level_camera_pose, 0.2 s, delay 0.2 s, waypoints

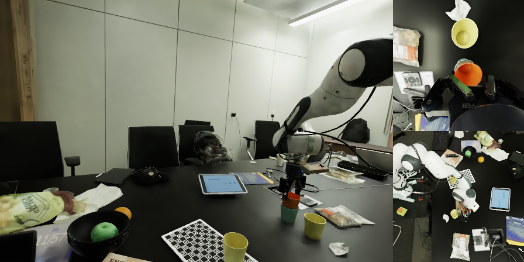R 461 394 831, 0 100 -1, -90 0 -43, 78. Camera 511, 1 13 99, 100 -6 0
R615599458500600499410500457078

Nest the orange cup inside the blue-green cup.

R615605458499600499410499457038
